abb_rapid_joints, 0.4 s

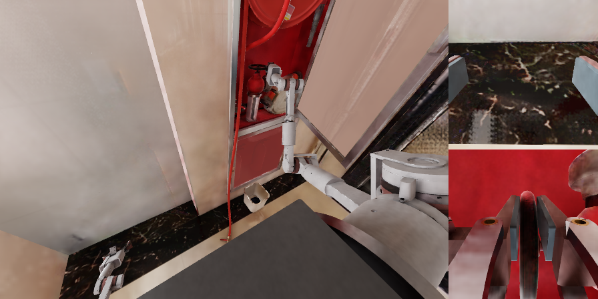R joints 149 -68 -76 -81 -5 53 92, 827 -701 1254, 86 -50 -1, 0 0 -100, 14. L joints -92 -98 85 -50 29 5 -19, 641 405 416, 74 2 -68, 0 -100 -2, 78. Torso joints 490. Base. Head -29 41. Camera 102 -27 1452, 66 -35 -66, -47 -88 0
T_ROB_R: MoveAbsJ [149.3,-67.8,-75.8,-80.9,-5.0,53.1,91.7], vmax, fine, tool0;
T_ROB_R: g_MoveTo 14.0;
T_ROB_L: MoveAbsJ [-91.8,-97.6,84.6,-50.5,28.7,5.0,-18.8], vmax, fine, tool0;
T_ROB_L: g_MoveTo 78.2;
Set_torso [489.6];
Set_base [0.0,0.0,0.0];
Set_head [-28.6,41.2];

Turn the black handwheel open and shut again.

T_ROB_R: MoveAbsJ [150.8,-72.2,-77.1,-81.2,-17.5,54.4,97.3], vmax, fine, tool0;
T_ROB_R: g_MoveTo 0.0;
Set_base [0.0,0.0,-0.1];
Set_head [-28.5,41.3];
